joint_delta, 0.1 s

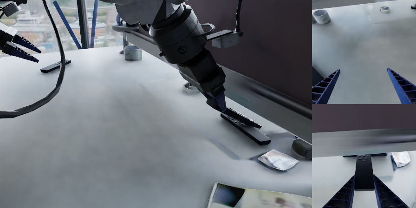R joints -58 -49 55 -69 -44 48 -44, 590 -287 87, 62 -4 -78, -6 -100 0, 38. L joints 49 18 -12 -142 10 27 93, 256 216 113, 83 -13 -55, -17 -99 -1, 103. Camera 214 -710 348, 41 80 -43, 89 -45 1

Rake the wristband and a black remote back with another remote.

R464477494482396597446462
